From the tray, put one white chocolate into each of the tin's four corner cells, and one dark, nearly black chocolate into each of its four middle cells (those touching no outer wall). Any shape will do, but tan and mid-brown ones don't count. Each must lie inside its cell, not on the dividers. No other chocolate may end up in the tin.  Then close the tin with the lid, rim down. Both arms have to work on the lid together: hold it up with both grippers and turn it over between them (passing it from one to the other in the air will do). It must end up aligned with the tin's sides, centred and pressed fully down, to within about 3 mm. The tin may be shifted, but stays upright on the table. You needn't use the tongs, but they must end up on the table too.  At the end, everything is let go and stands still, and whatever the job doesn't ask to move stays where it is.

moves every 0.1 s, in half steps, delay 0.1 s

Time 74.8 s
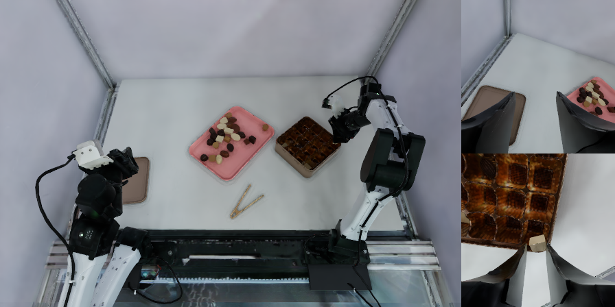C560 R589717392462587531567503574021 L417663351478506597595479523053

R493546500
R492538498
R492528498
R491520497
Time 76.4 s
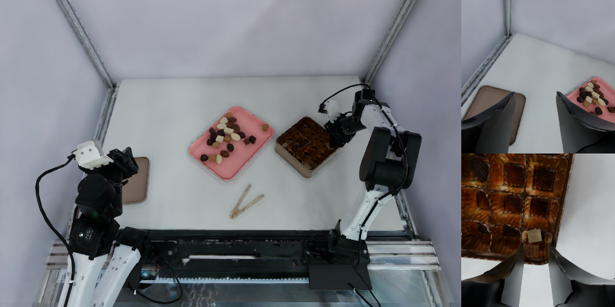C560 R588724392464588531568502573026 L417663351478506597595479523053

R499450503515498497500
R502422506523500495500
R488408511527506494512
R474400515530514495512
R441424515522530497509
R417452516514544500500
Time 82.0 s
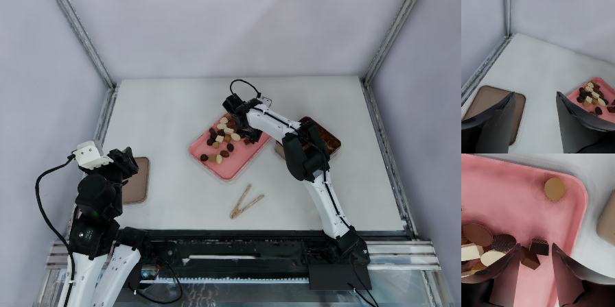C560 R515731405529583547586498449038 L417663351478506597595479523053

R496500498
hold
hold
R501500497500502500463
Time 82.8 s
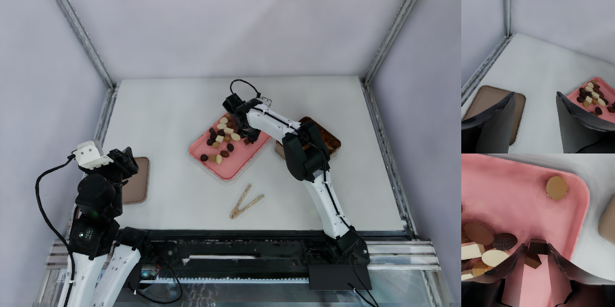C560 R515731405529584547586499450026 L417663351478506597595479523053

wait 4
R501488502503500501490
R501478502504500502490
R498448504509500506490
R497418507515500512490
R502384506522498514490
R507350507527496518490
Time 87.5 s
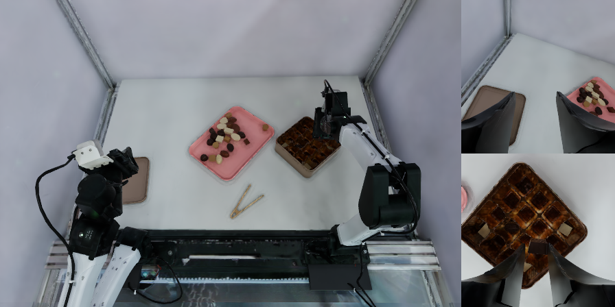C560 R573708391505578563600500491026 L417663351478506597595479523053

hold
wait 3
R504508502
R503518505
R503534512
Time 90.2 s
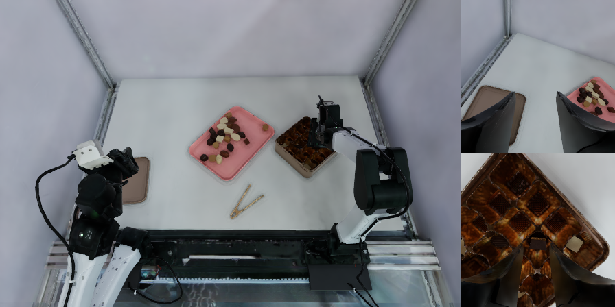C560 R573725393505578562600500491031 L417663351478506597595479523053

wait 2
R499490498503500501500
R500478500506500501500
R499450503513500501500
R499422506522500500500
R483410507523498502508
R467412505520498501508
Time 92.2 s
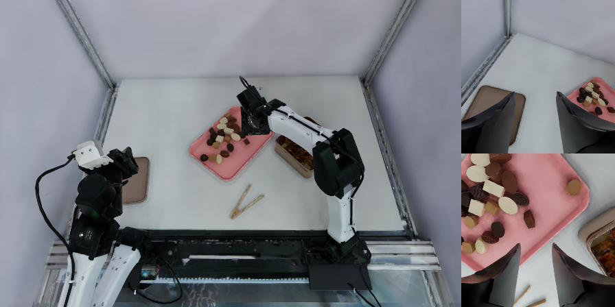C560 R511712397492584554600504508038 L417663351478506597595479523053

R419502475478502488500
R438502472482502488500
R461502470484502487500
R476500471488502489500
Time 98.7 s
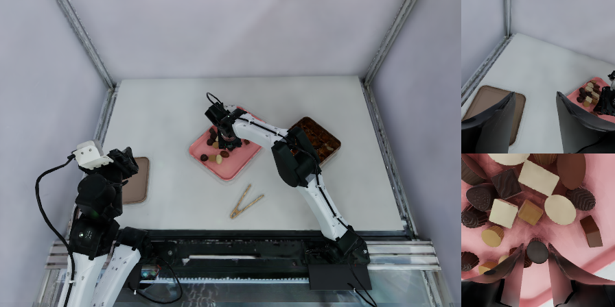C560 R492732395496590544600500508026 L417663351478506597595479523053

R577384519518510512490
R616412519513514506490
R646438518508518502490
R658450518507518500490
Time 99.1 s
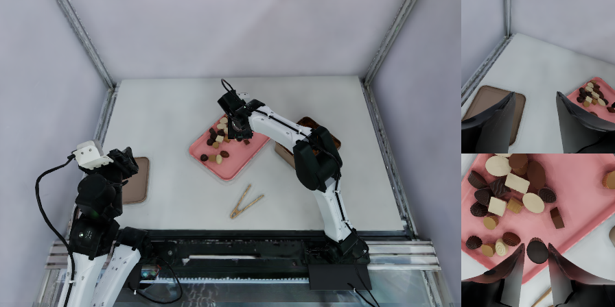C560 R504717396495587550600504503026 L417663351478506597595479523053

R660454517507518500490
R655452517509516499490
R654460518509514499490
R654472515509514499490
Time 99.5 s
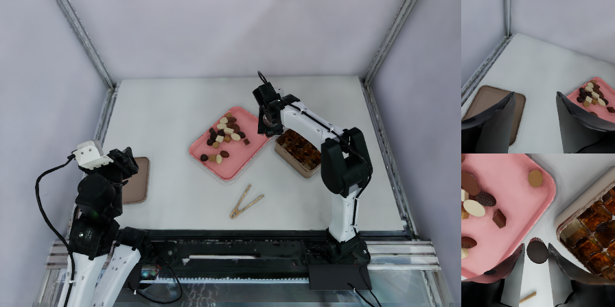C560 R531713397503587549600502491026 L417663351478506597595479523053

R643490513508512497490
R633498513508510497490
R605502514508506497490
R585500516509504499490
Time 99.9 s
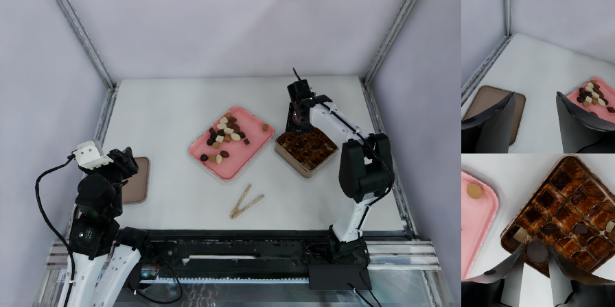C560 R555713397510587548598500481026 L417663351478506597595479523053

R558494519510502501490
R538490518512500499490
R519484518513498501490
R506482516510498501490
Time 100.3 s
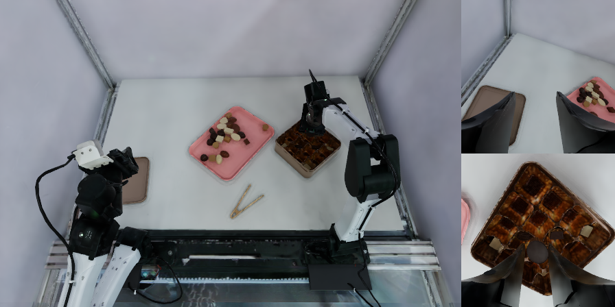C560 R566715397512587547598499478026 L417663351478506597595479523053

R501480516511498502490
R500480514510500501490
R500480514510500501490
R502482513510500501490
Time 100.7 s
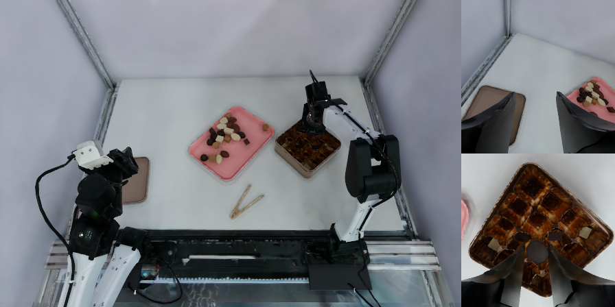C560 R566715397511587548598499479026 L417663351478506597595479523053

R502482513508500502490
R501488509506500501490
R502494506
hold
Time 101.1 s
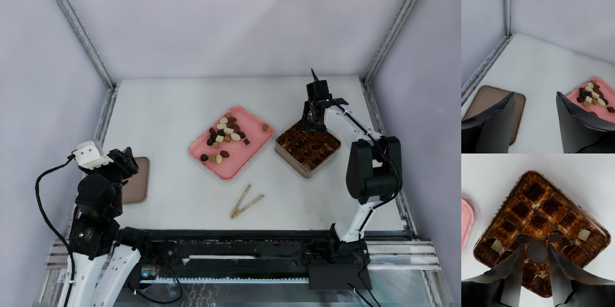C560 R566713399511585551598500479026 L417663351478506597595479523053

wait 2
R500512507
R502524511
R504538517
R504556517
R504570509
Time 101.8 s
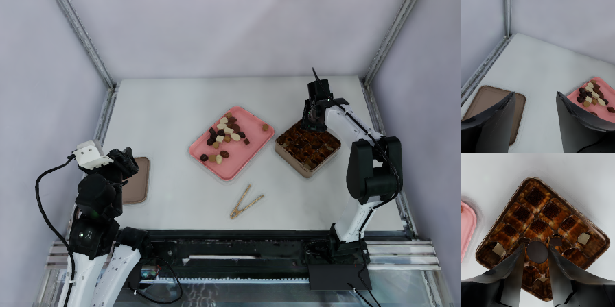C560 R566713401510584554598501479026 L417663351478506597595479523053

R500580500492500498490
R501574494492500498490
R499564496494500499490
R501550497
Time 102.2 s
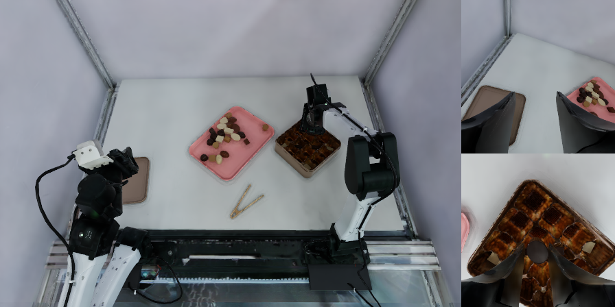C560 R567719402511584553598501479026 L417663351478506597595479523053

R499542496494500499490
R498538494493500500490
R499536491492500498490
R501538490490500499490
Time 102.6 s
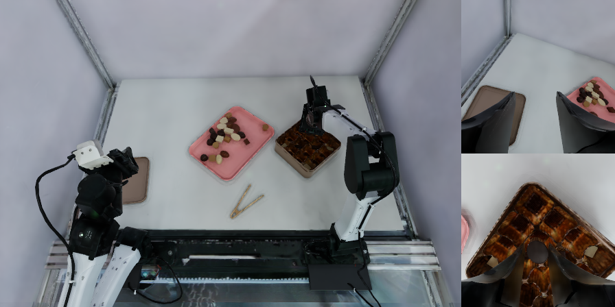C560 R567721403510583555598502479026 L417663351478506597595479523053

R499538488490500499490
R501536487490500499514
R501524490493500500505
R499506496
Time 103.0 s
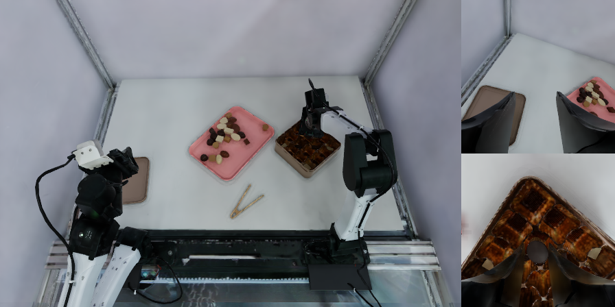C560 R567725401511585552598500479031 L417663351478506597595479523053

hold
hold
hold
hold
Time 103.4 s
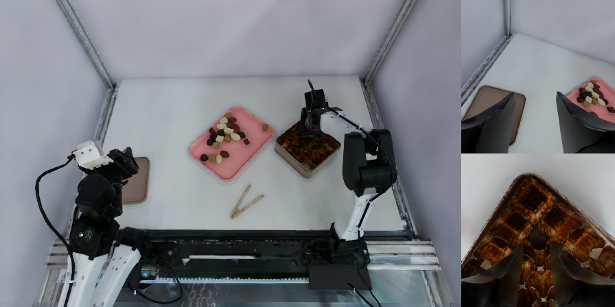C560 R567726401511585551598500479031 L417663351478506597595479523053

R499484503504500499500
R501470504507500500500
R499442506516500502500
R497412509524500503500
R477402513528494503500
R457406512528488503500
R417438509521476503500
R381464509514466500500
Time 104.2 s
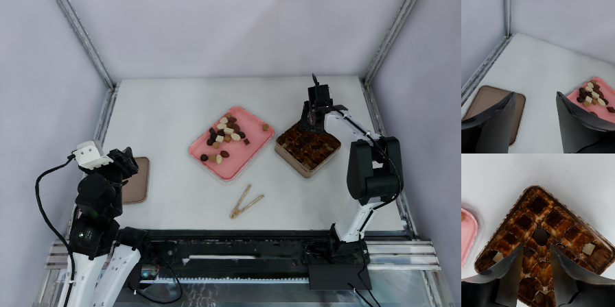C560 R565715403509580560598504481031 L417663351478506597595479523053

R344478510513454501500
R328478516514450500500
R321480523516448502500
R318480529517446501500
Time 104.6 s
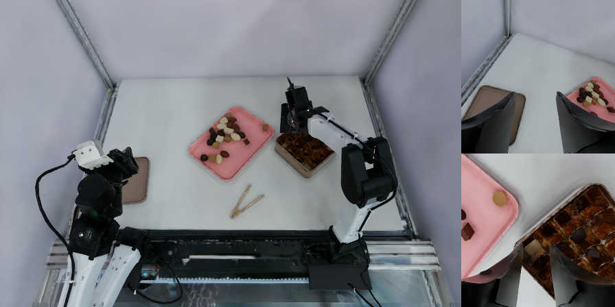C560 R544714402495578563600504503031 L417663351478506597595479523053

R318480529518446502500
R317478528518446502500
R316478526517446503500
R315480524517446503500
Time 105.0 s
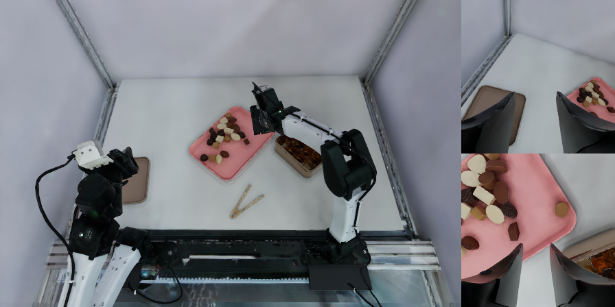C560 R517715404478575562596504529031 L417663351478506597595479523053

R326482520517448503500
R340484515514452503500
R365484510512458504500
R386482509511464502500
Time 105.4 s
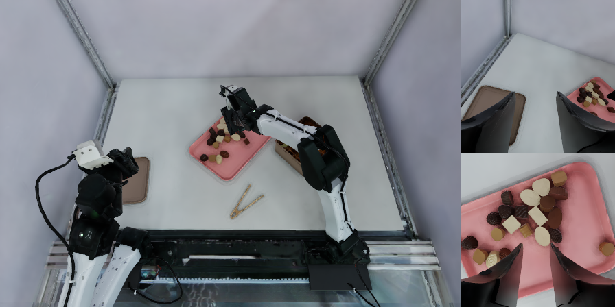C560 R493716407462572559586503552031 L417663351478506597595479523053

R417484502507472500500
R437486499504478499500
R458488494503486501500
R473490492502490499500
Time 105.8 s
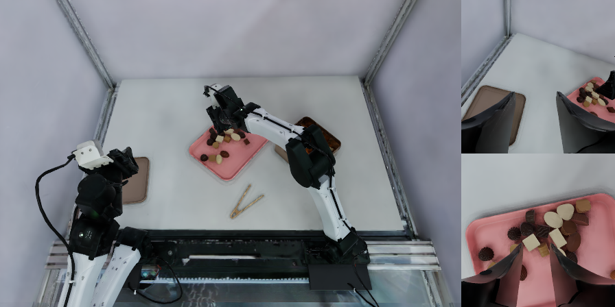C560 R482715409455569556579501561031 L417663351478506597595479523053

R480490492502492499500
R481488493503494501500
R479488494503494501500
R479486494501494502500
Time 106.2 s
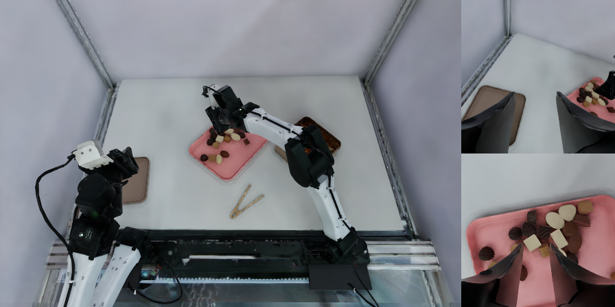C560 R481716409455570556578501562031 L417663351478506597595479523053

R481488496
R487492494
R495500496
R502504499
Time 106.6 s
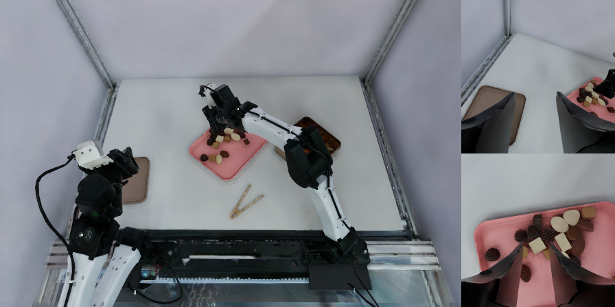C560 R479714408453569555576501564031 L417663351478506597595479523053

R503504501
hold
hold
hold
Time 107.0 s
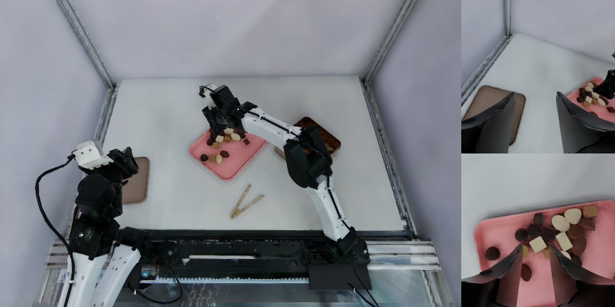C560 R479714408453569554576501565031 L417663351478506597595479523053

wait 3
R497508507
R494518509
R484540520
R477558527
R473558532
R474550529505500504500
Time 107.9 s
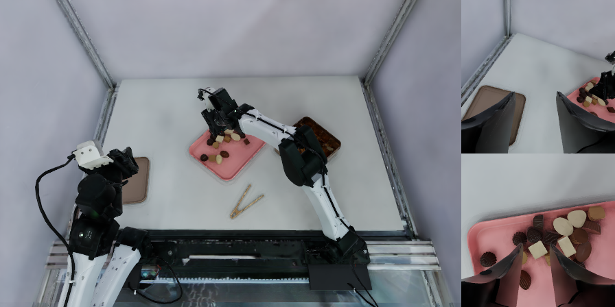C560 R477722409454571553576501565031 L417663351478506597595479523053

R477530527508500504500
R476514528509500506500
R476506528510500508500
R477510527509500506500
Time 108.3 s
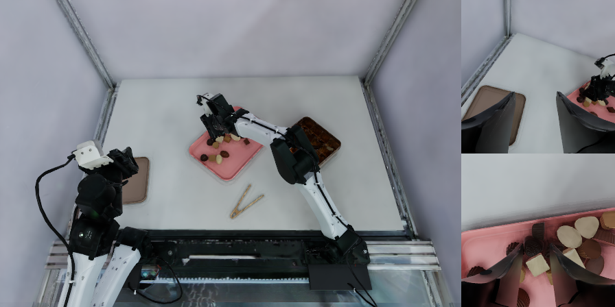C560 R475730412455572552576501565031 L417663351478506597595479523053

R481516522508500504500
R483518521505500504500
R487508516505500504500
R491500511505500504500
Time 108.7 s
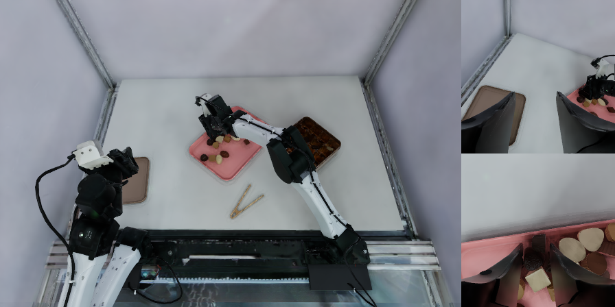C560 R473734414453571553576501565031 L417663351478506597595479523053

R496494508
R496492508
R496492508
R497494507
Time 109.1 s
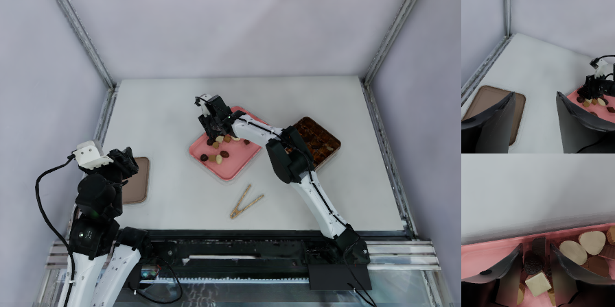C560 R472734415453570553576501565031 L417663351478506597595479523053

R497494507
R498496504
hold
hold
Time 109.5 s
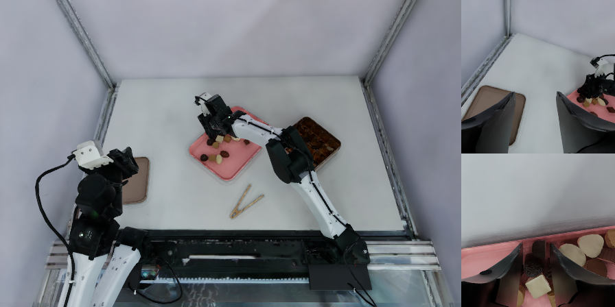C560 R472733416452569555576501565031 L417663351478506597595479523053

R503502498
R503504498
R503504498
R503504498
R503504498
R503504498
R503502498
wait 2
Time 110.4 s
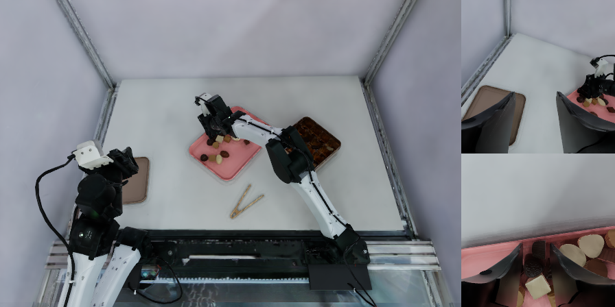C560 R472734415452569555576501565031 L417663351478506597595479523053

hold
R500498500500502500469
R502498499500502500469
R502498499500502500481
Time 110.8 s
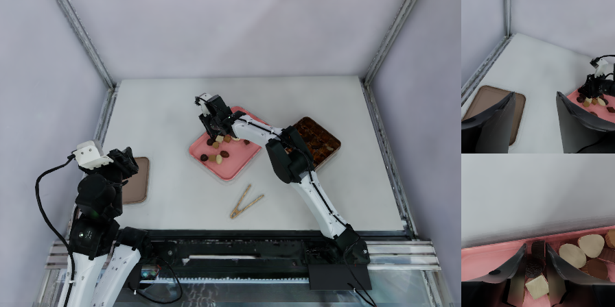C560 R472734415452569555576501565019 L417663351478506597595479523053

R502498499500502500484
R502498499500502500484
R502498499500500500484
hold
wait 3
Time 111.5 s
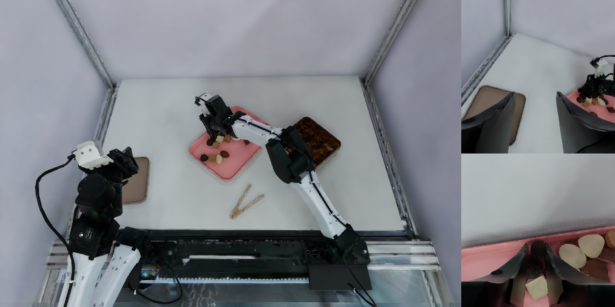C560 R472734415452569555576501565017 L417663351478506597595479523053

R500486500
R498474501503500501490
R499442503506500506490
R501410504511502509490
R519386499512502511490
R535366498516500513490
R572378486515500512490
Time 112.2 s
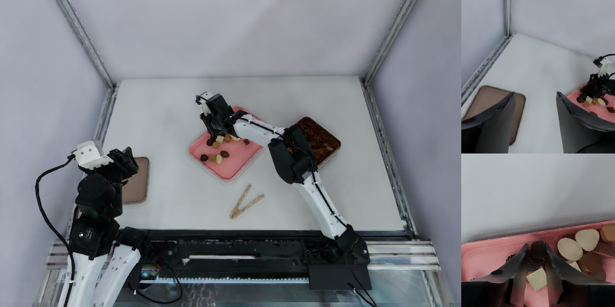C560 R473729414452568555576501565017 L417663351478506597595479523053

R602398480512500511490
R630420476510500508490
R640430477507498507490
R639434475507496507490
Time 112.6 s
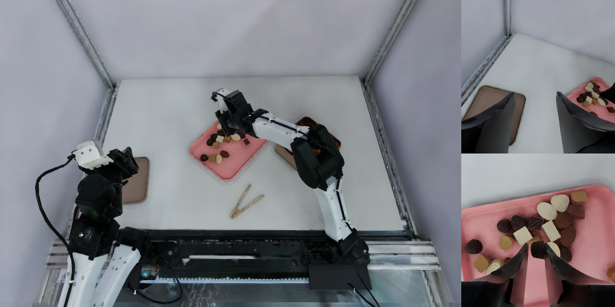C560 R491718407453568557578501563017 L417663351478506597595479523053

R635436468507492507490
R633440465509490506490
R632446460508490504490
R634456459505488504490
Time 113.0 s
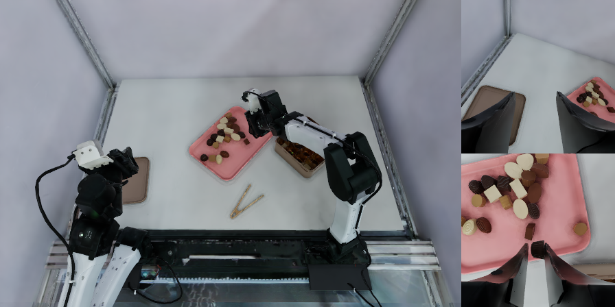C560 R516712400455568558580502561017 L417663351478506597595479523053

R636468455504488502490
R639486449500488500490
R637502443497486499490
R624512444496486501490
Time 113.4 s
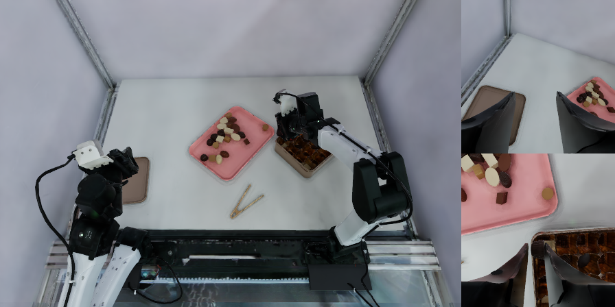C560 R541708394456567560581500559017 L417663351478506597595479523053

R610514449496484501490
R586514455497482502490
R566510461497482502490
R541506471498482504490
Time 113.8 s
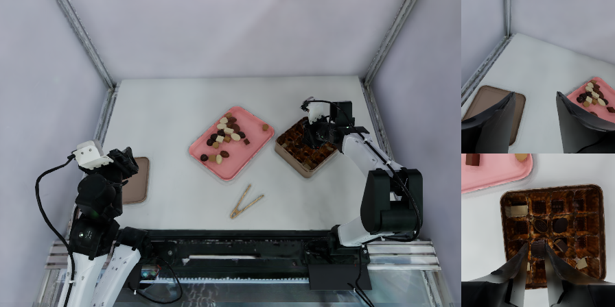C560 R561710387457569559581500558017 L417663351478506597595479523053

R525502476498484504490
R506498484499486506490
R497496488499488506490
R490494492500490507490
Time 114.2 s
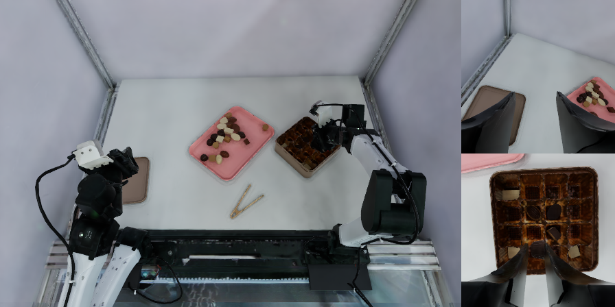C560 R567711384456570557579500561017 L417663351478506597595479523053

R491494494500492507490
R491494494500492507490
R492494496502492506490
R493494497501494504490
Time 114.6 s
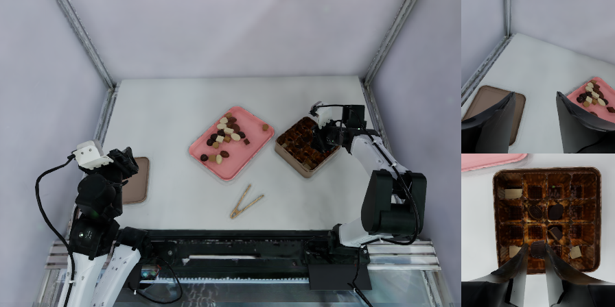C560 R566712384454569556578501563017 L417663351478506597595479523053

R494494499
R497496499
R498496501
R501494504
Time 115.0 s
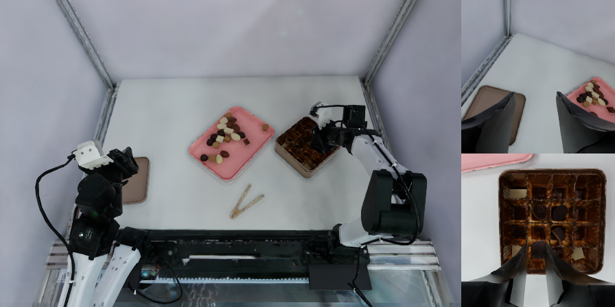C560 R566711383452568554576503565017 L417663351478506597595479523053

R501494504
R502494506
R502494506
R502494506
R502494506
R502494506
R502496506
R502496503
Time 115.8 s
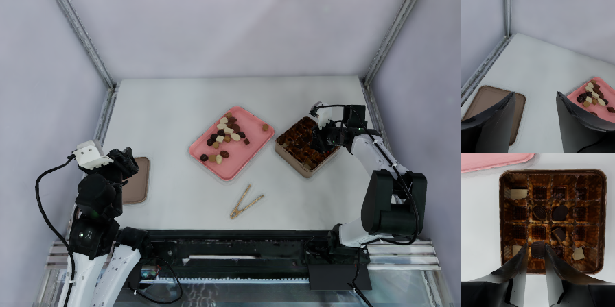C560 R566711383451568554576503565017 L417663351478506597595479523053

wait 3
R498510504
R496520508
R491534511
R488548515
R491562511
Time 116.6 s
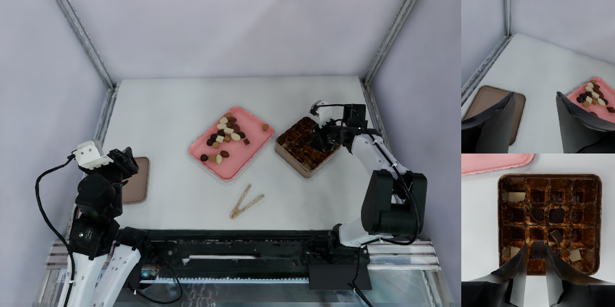C560 R566710385452567556576501565017 L417663351478506597595479523053

R489570502494502502490
R489570495493502500490
R491566494
R491564494
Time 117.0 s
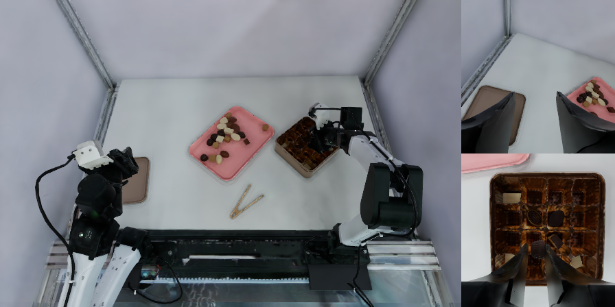C560 R565716386452567556576501564017 L417663351478506597595479523053

R493566493
R492564491
R492560491
R492548491
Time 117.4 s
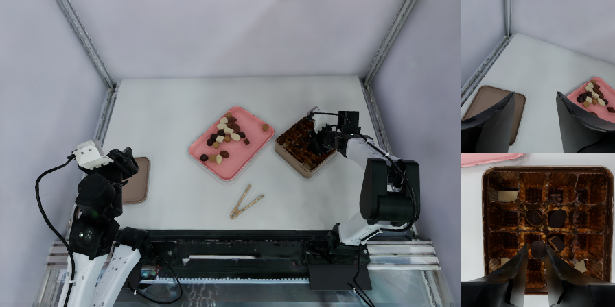C560 R565721387452567557577500564017 L417663351478506597595479523053

R491540489
R491534489
R491534487494500502490
R492534484491500501490
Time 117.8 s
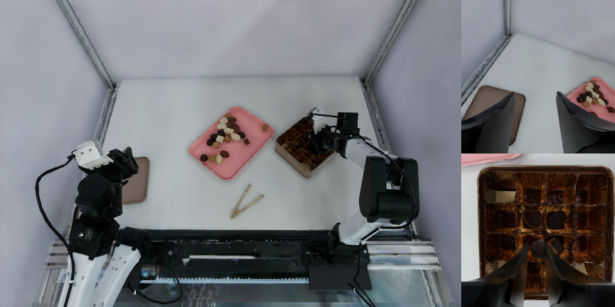C560 R565722388452566558577500564017 L417663351478506597595479523053

R491536482491500501490
R492532484491500501514
R492532481489502502505
R496532479487502502500
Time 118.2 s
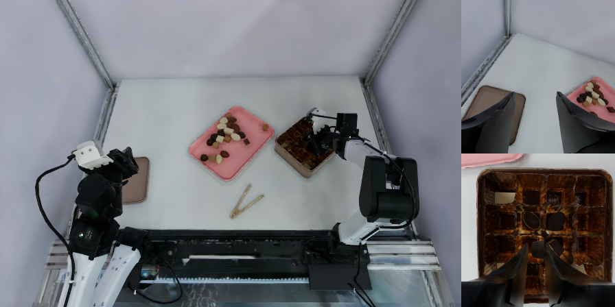C560 R565723388452565558576499565022 L417663351478506597595479523053

R498518487493502500500
R499518484491500501500
R499516484491500501500
R499516484490500499500
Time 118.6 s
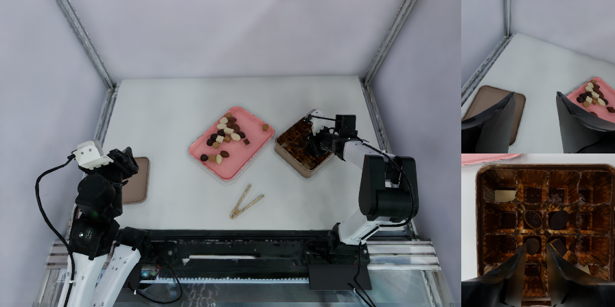C560 R565724388452566558577499564023 L417663351478506597595479523053

R499504484494500499500
R498492487499500498500
R499460491509500499500
R498430494518500498500
R489412498522496497527
R479396512531492496527
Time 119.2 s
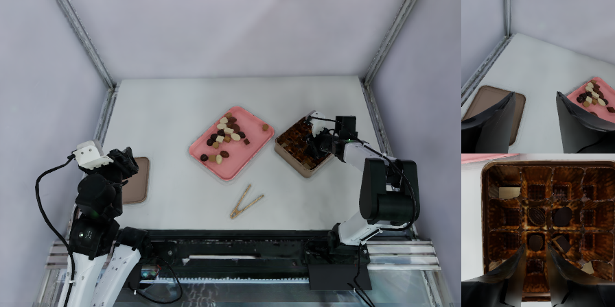C560 R564722385452566558577499564026 L417663351478506597595479523053

R447414514524480493520
R421436511515470490500
R385450511504456485500
R366452515502446482500
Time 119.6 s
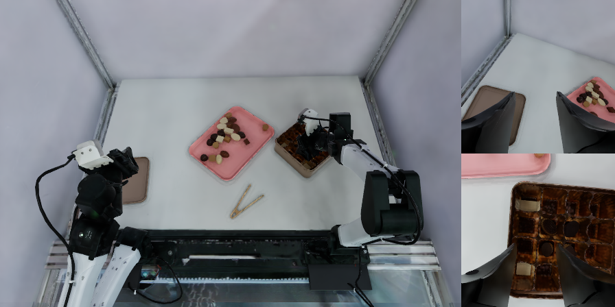C560 R555716384447564556570495572049 L417663351478506597595479523053

R353462513501440480500
R350474506497438478500
R350478501496436479500
R351476503496436479500
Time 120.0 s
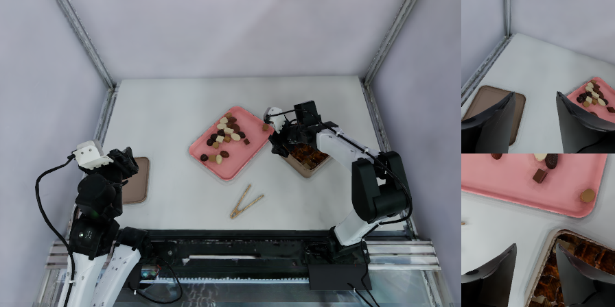C560 R530714384438571534543495590049 L417663351478506597595479523053

R351478500497436481500
R354480496497436481500
R366482493495440482500
R379482491493444483500
